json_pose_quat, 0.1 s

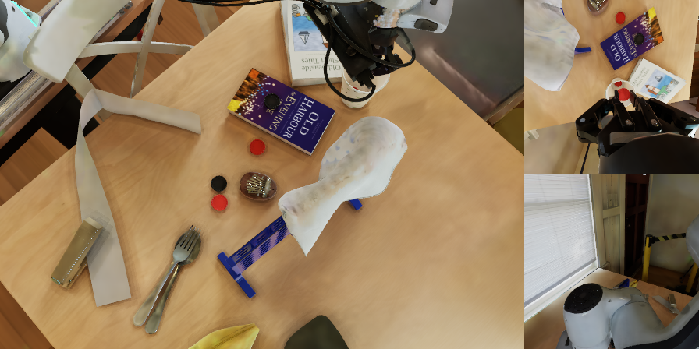R 559 378 163, 1 -2 -100, -94 34 -2, 31. Camera 687 -45 941, -16 20 -97, 77 64 0
{"arm": {"position": [0.559, 0.378, 0.163], "rotation": [0.000, -0.574, 0.819, -0.012], "gripper": 0.031}}

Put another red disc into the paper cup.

{"arm": {"position": [0.571, 0.401, 0.109], "rotation": [-0.005, -0.557, 0.831, 0.001], "gripper": 0.000}}
